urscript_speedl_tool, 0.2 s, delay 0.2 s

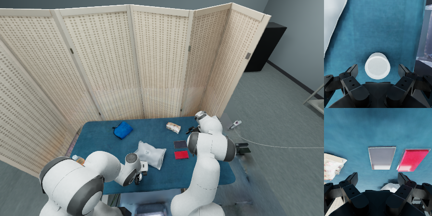R 248 1048 646, -64 77 -5, 8 1 -100, 85. L -174 1099 335, 0 100 0, 11 0 -99, 85. Camera 1144, 1 71 70, 100 -1 0

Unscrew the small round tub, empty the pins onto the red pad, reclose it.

speedl(in_tool([0.000, 0.000, 0.000, 0.00, 0.00, 0.00]), a=5) # right
rq_move(0) # right
speedl(in_tool([0.000, 0.000, 0.000, 0.00, 0.00, 0.00]), a=5) # left
rq_move(0) # left
